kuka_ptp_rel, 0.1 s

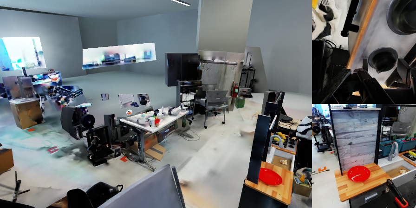R joints -46 91 -4 -45 6 159 17, 539 -618 30, 25 -29 -92, 91 39 12, 50. Camera 553 1550 992, 65 -69 -33, -73 -69 0

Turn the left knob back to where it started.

PTP_REL {A1 0.02, A2 0.11, A3 -0.05, A4 0.20, A5 0.07, A6 -0.09, A7 -0.03}
